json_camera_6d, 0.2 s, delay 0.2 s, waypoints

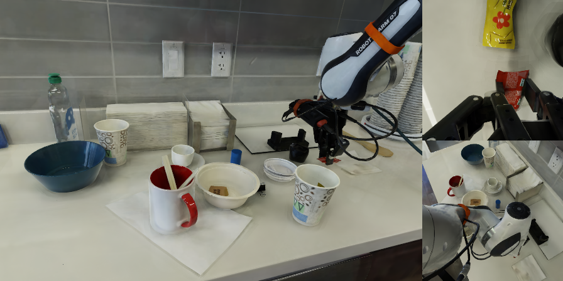R 339 52 784, 8 88 48, -21 -45 87, 30. Camera 407, 7 -90 -44
{"arm": {"position": [0.339, 0.052, 0.784], "rotation": [-0.974, 0.167, -0.152, -0.213, -0.452, 0.866], "gripper": 0.030}}

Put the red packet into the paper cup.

{"arm": {"position": [0.314, 0.009, 0.685], "rotation": [-0.904, -0.040, -0.426, -0.380, -0.383, 0.842], "gripper": 0.020}}
